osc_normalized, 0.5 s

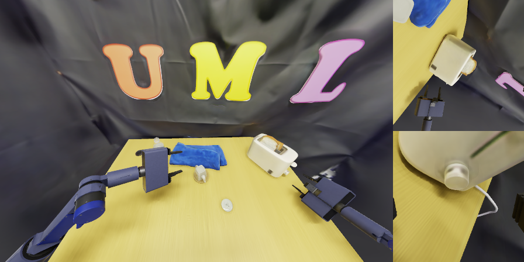R 638 -541 84, 89 9 -44, 40 -59 70, 72. L 653 77 235, 53 -77 -37, 58 0 82, 82. Base. Camera 359 -1 650, 78 0 -63, 0 -100 0

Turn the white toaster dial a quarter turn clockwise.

[0.054, -0.007, -0.025, 0.004, 0.001, -0.002, -0.71, 0.000, 0.000, 0.000, 0.000, 0.000, 0.000, -1.00, 0.000, 0.000, 0.000]
